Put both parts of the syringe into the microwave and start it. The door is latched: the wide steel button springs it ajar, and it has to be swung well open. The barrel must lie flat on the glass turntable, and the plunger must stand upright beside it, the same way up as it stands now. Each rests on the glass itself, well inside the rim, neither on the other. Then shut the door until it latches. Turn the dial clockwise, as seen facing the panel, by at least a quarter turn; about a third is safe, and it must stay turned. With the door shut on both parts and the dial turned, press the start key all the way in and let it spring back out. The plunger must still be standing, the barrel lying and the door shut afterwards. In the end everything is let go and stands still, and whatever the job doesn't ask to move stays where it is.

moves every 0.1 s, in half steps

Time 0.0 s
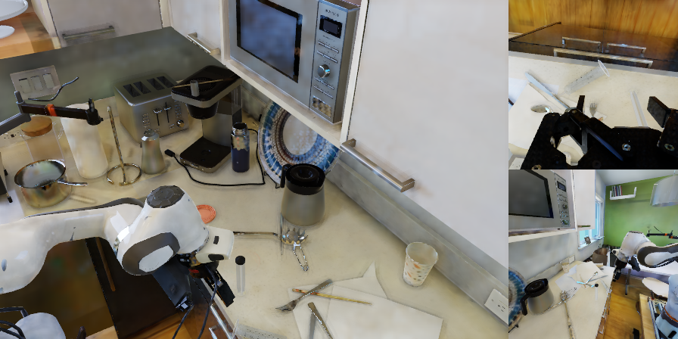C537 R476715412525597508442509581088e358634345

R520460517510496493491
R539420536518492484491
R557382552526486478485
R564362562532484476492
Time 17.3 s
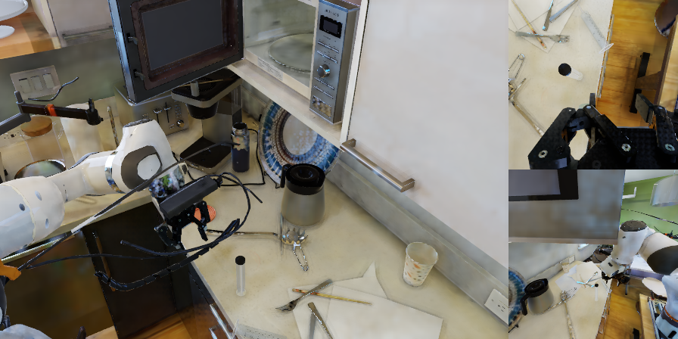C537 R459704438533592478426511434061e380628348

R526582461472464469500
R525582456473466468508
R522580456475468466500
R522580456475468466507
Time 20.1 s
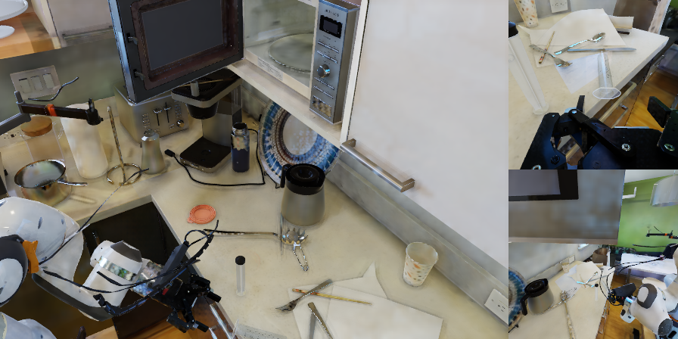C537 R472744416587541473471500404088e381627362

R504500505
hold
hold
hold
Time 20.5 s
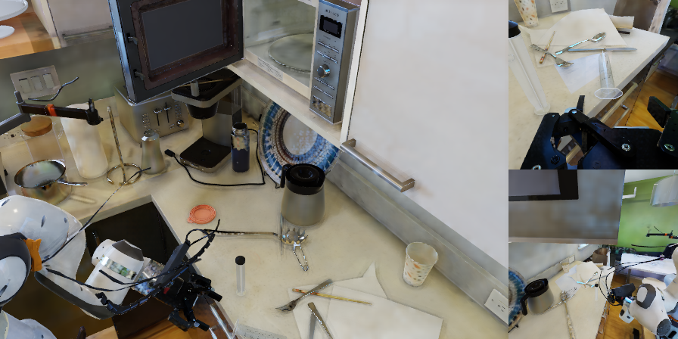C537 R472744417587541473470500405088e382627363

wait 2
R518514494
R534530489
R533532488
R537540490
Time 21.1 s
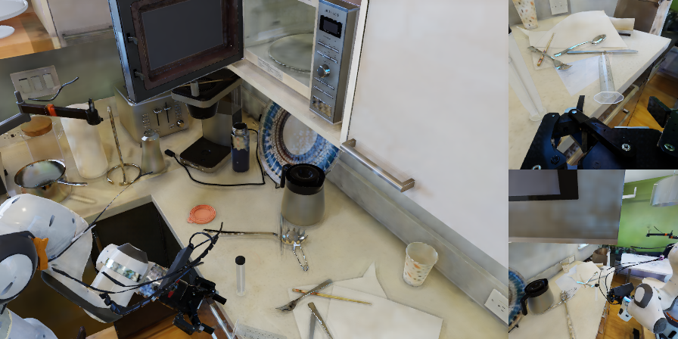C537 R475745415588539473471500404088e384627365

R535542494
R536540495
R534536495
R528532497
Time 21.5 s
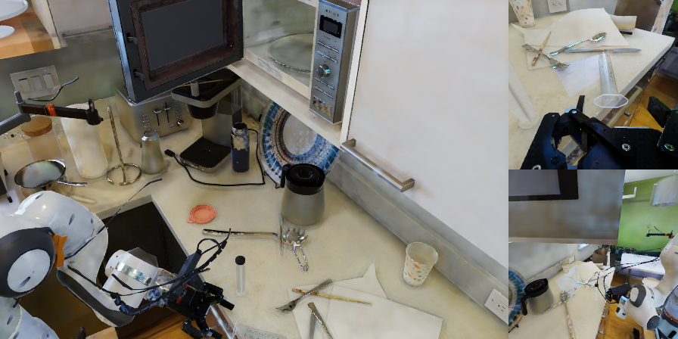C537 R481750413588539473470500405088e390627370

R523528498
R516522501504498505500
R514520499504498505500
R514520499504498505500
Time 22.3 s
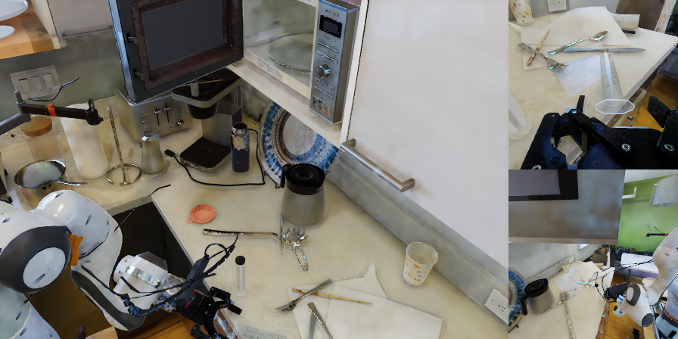C537 R486753412588538473471499404088e395628374

R501512502505500506500
R501510502504498505500
R498510501504498505500
R500508500
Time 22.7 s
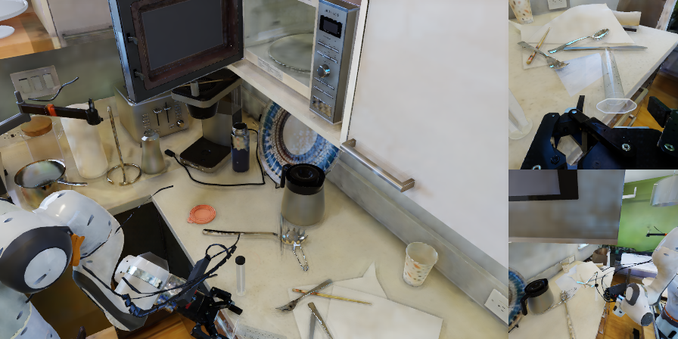C537 R486754413588539473471500404088e395628374

R497506500
hold
hold
hold
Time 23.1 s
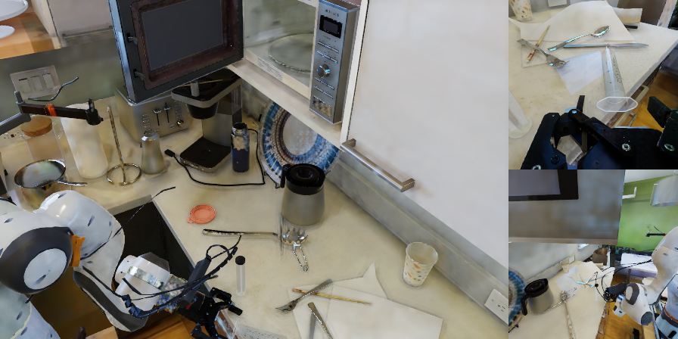C537 R486754413588541474471500404088e395628374

hold
R499498498500500500460
R499498498500500500460
R499498498500500500460
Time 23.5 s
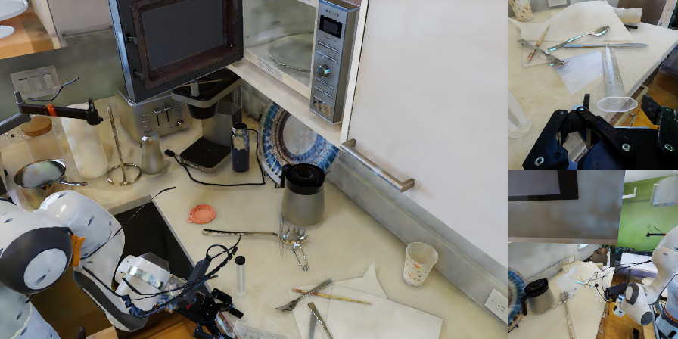C537 R486754413588541474471500404070e395628374

R499498498500500500460
R499498498500500500460
R499498498500500500460
R499498498500500500460
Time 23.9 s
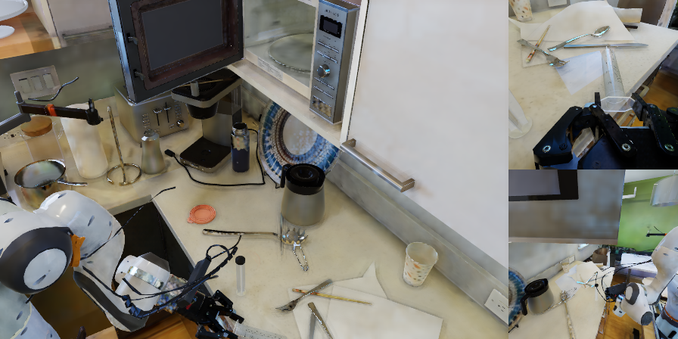C537 R486754413588541474471500404049e395628374

R499498498500500500460
R499498498500500500460
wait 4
R497480500
R498464501
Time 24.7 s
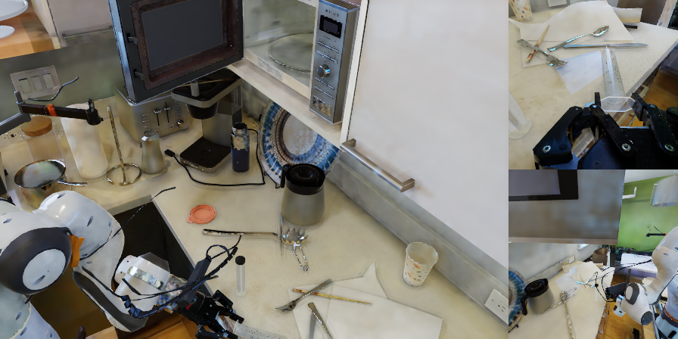C537 R486754413588541474471501404049e394627373

R498420501
R497384500
R494354505498498501490
R487338512498494501490
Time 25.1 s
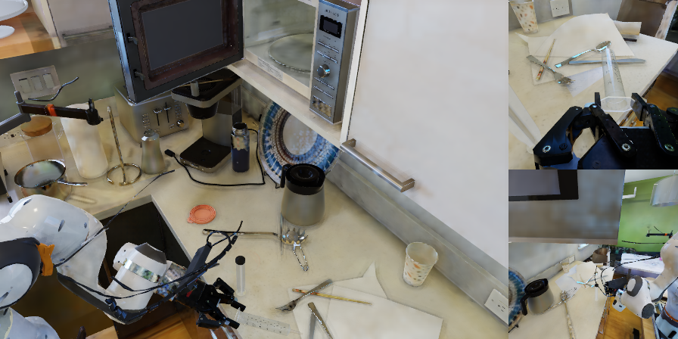C537 R487740414588541475472501404049e384627363

R478338531498484501490
R472346549497478500490
R468356564497472500490
R468364574497470502490
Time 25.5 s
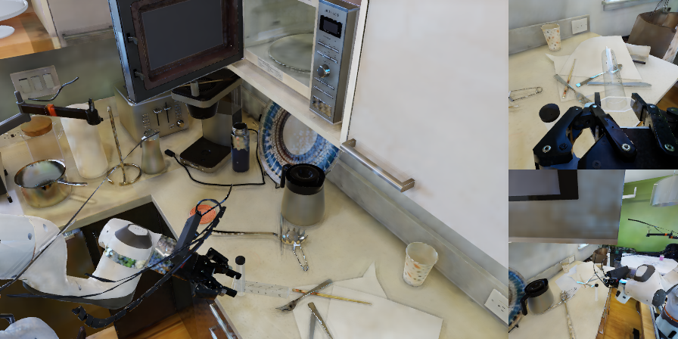C537 R485717423591539486484502401049e369630348

R471368582497468502490
R475366586497468502490
R477366590497466502490
R480368593495466504490
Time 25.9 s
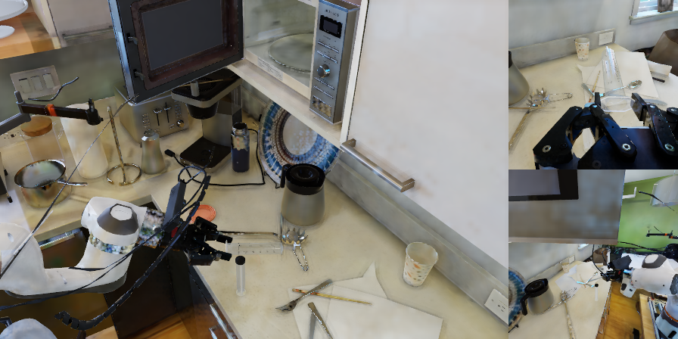C537 R481699434592538501500502400049e364634338

R481370594495466504490
R482372596495468504490
R482374599495468504490
R483376600495468504490
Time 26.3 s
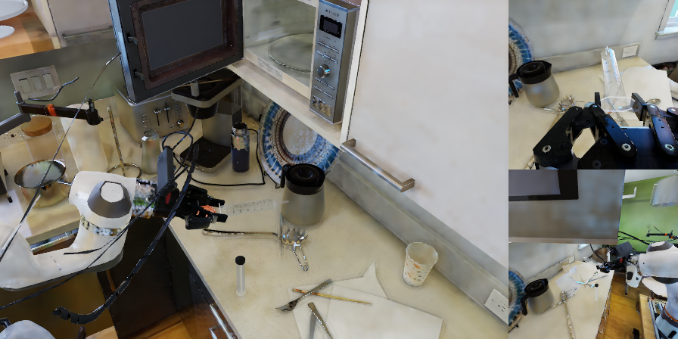C537 R477676448591537520520502402049e364636333

R484376602495466504490
R486378605495466506490
R489380608495466506490
R491382614494466505490
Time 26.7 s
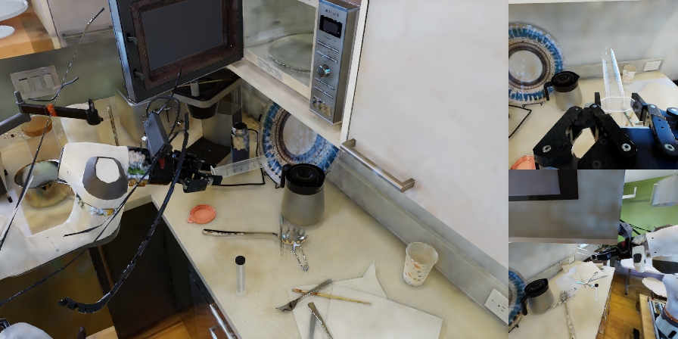C537 R473655460586536536538502407049e369635331

R490384620494466505490
R491386624494464505490
R494384622492466506490
R497382620491466504490
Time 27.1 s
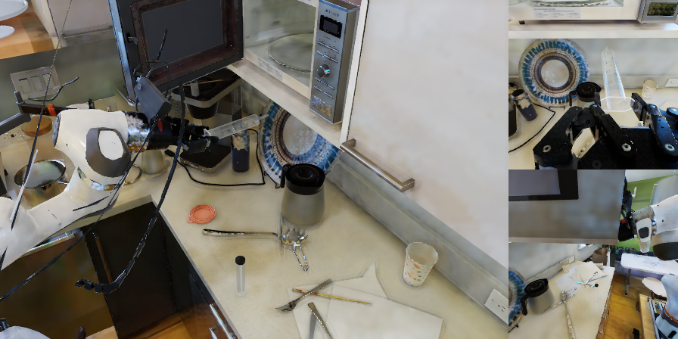C537 R470636472579536550553502415049e376633333

R506376608492468503490
R513370598492470503490
R522364583492474503490
R527360572492476503490
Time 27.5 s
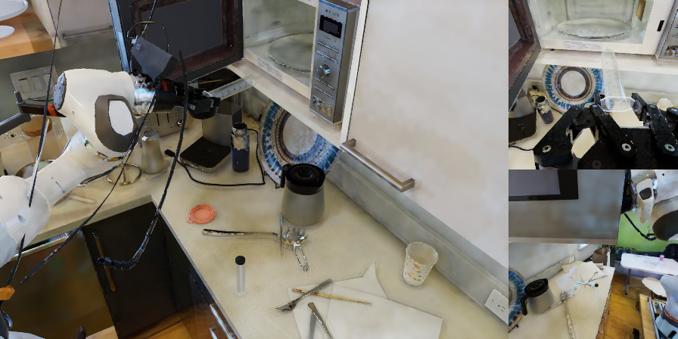C537 R471614480571535562565502424049e385630338

R520406560492484503490
R511456554491490504490
R502496549489496506490
R496516545488498507490
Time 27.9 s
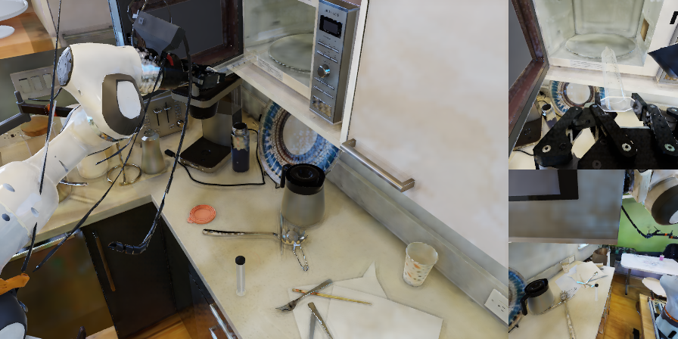C537 R474603482568533565569502428049e389629342

R494520539489498506490
R495518536489498506490
R496514531492498506490
R498508521495500504490
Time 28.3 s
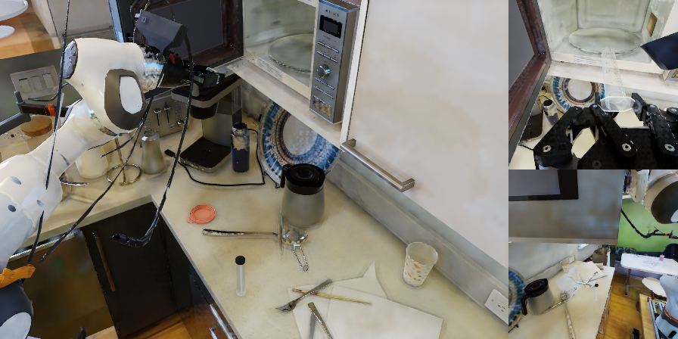C537 R473605486566538565570501428049e390628345

R500502510
hold
R499498496
R498500494
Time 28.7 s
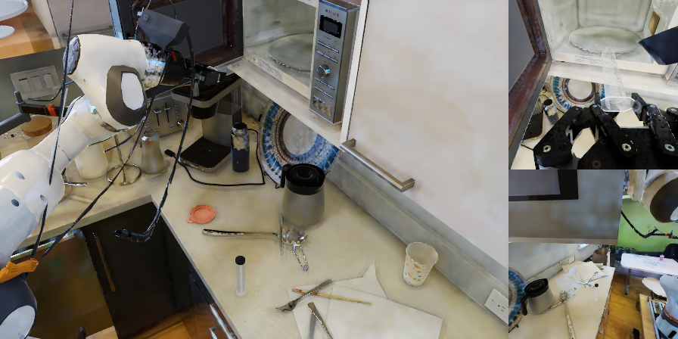C537 R474605488566538564569500428049e391628346

R498502494
R498502494
R498502494
R498502494
R498502494
R498502494
R498504494
R498504497
R498506497
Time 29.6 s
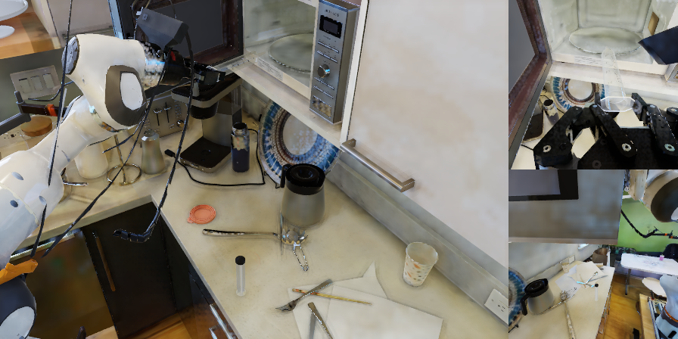C537 R473605487566538564569501428048e390628346

R500506497
R500504497
hold
hold
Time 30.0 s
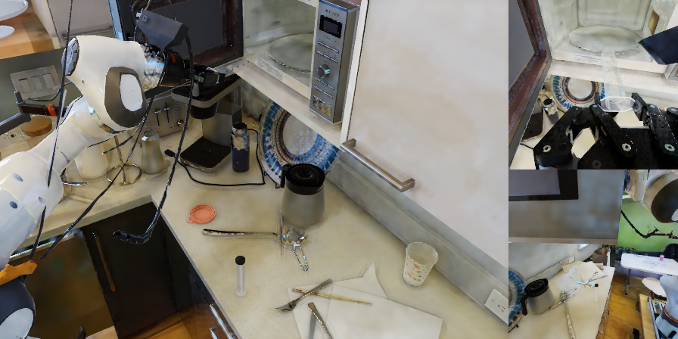C537 R473605487566538564569500428048e390628346

hold
R522500523
R544500545
R564502565
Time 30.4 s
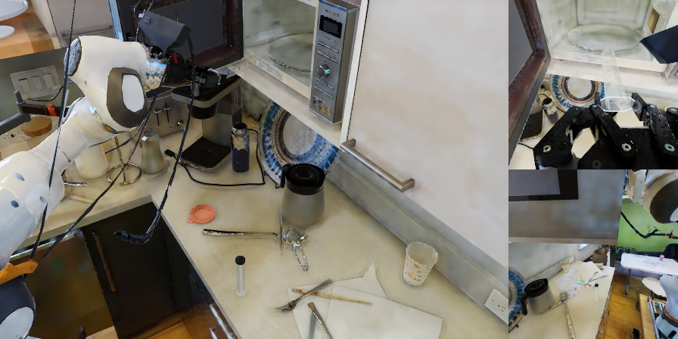C537 R475607488566539564569501428048e391628347

R562494566
R569488578
R571484584
R577480592502496496490
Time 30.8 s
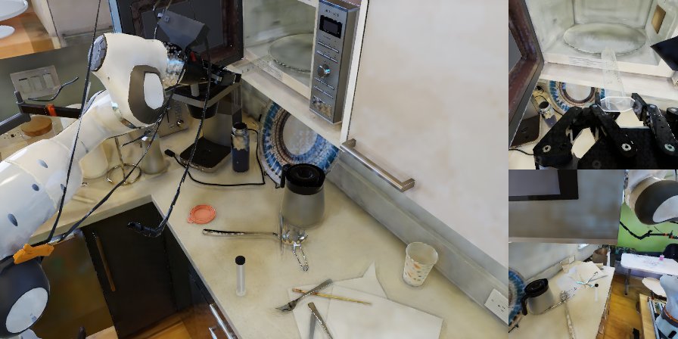C537 R482609494566541563569501427048e393627355

R563480580502498493490
R564478585502498493490
R563478590502498493490
R569478596504496495490
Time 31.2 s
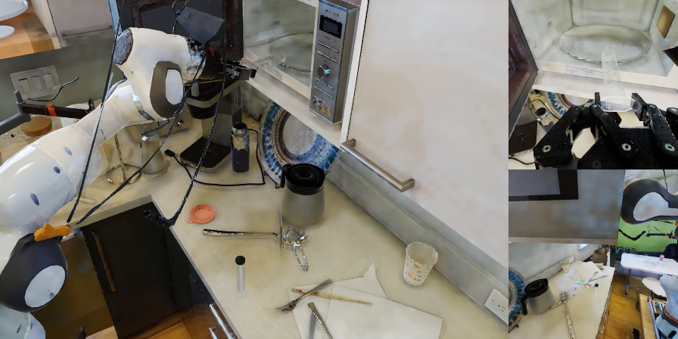C537 R493609503565541563569502428048e397627367

R557478582502498493490
R560478587503498490490
R561478592503498490490
R569478596503498490490
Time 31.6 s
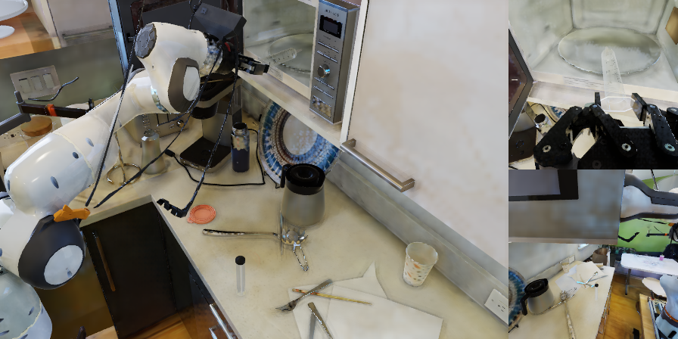C537 R500610510565542564570502428048e400629377

R557476580503500490490
R563480580503500490490
R562484583501500492490
R562486579501500492490
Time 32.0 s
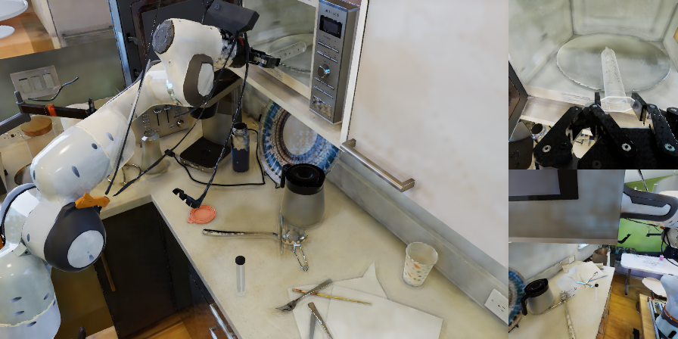C537 R508609520565540564570502428048e407634390

R565494574
R560498567
R551496562
R541494552
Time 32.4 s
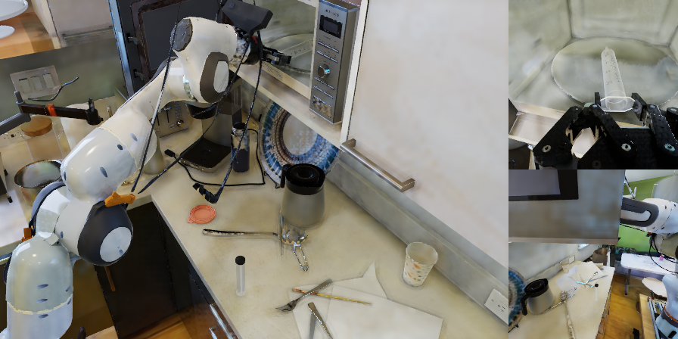C537 R515611527565540565570502429049e415641399

R535496544
R532500539500502493490
R529500536500502493490
R522500533498502494490
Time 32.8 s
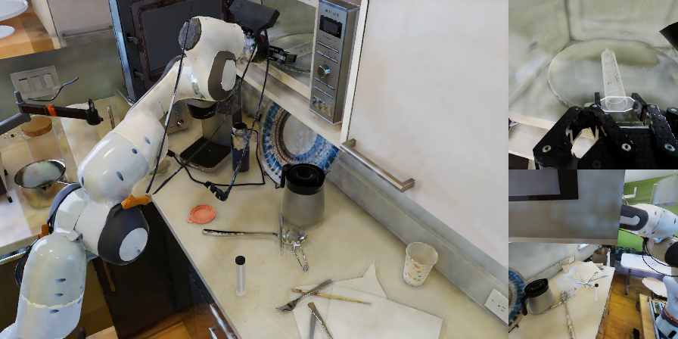C537 R519611531565540565570503428049e420646404

R517498530498500494490
R515502526498500494490
R518506524500500493490
R516506518500502493490
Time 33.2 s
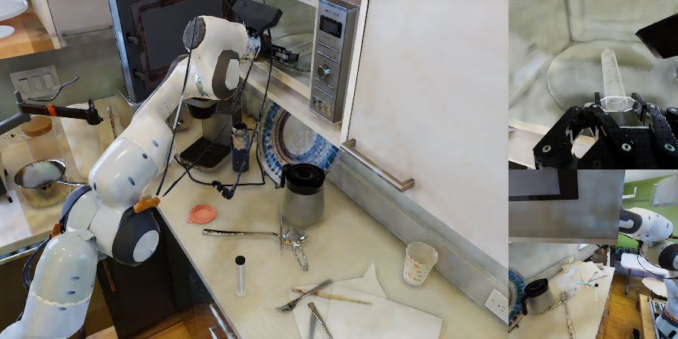C537 R521612533565540565570502429049e423650407

R509504516498502494490
R504504515
R502504516
R501504514
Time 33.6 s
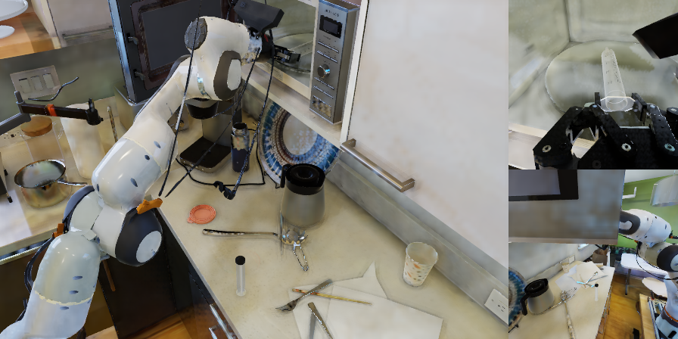C537 R522612533565539565570502429049e424652408

R501504514
R500504513
R498504511
R496504508
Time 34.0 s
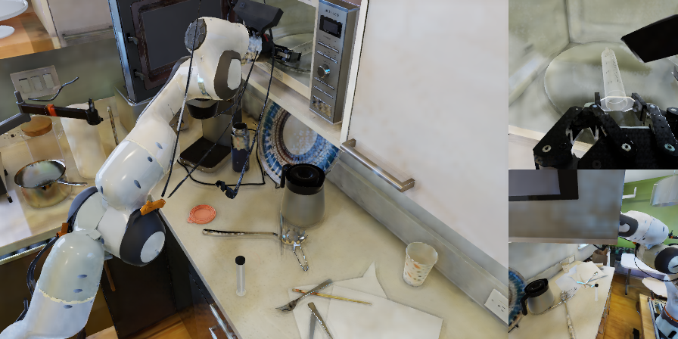C537 R522612534566538564570500428049e425654410

R496504505
R497504502
R496504501
R497504500
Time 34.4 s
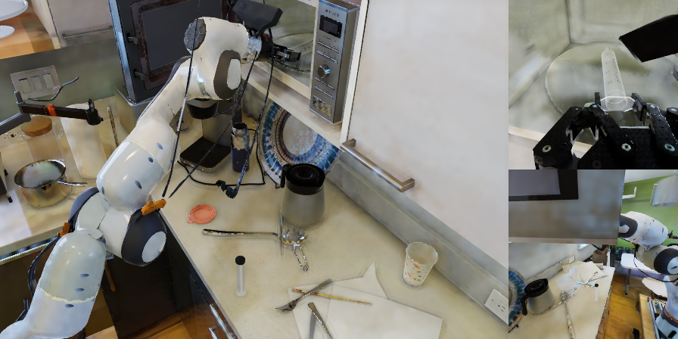C537 R522612535566538564570500428049e425654411

R497504500
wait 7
R499504498501500502526
R499504498501500502526
R500504497501500502526
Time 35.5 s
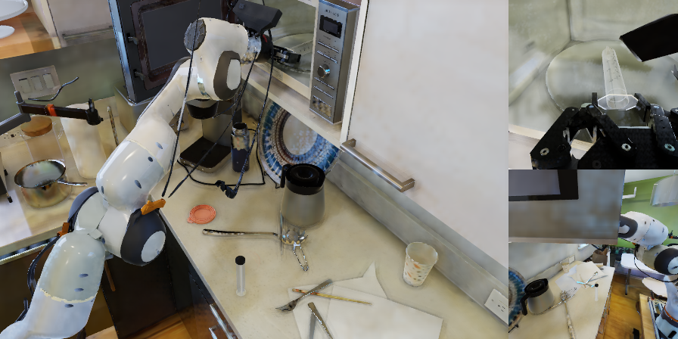C537 R522613535566539564570500428060e425654411

R500494497503500500519
R499490496502500499510
R499488496
R500488497
